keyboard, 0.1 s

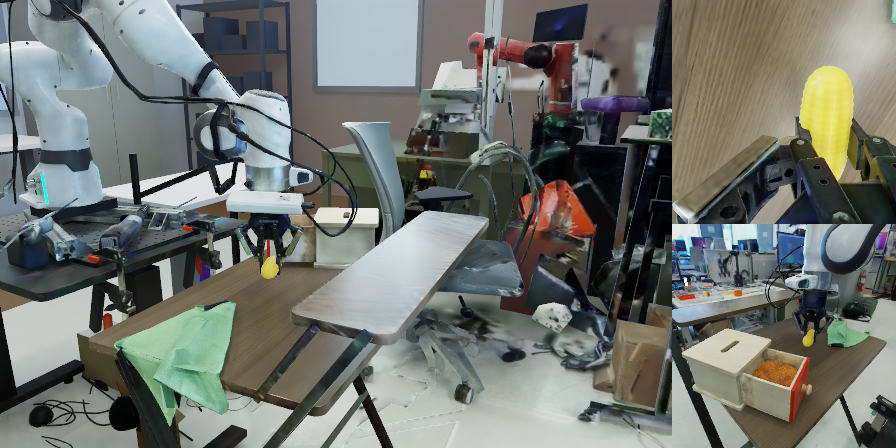R -133 362 1006, -1 100 4, -100 -2 6, 29. Camera 418, 0 26 97, 100 0 0

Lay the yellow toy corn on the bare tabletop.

> f6 x28
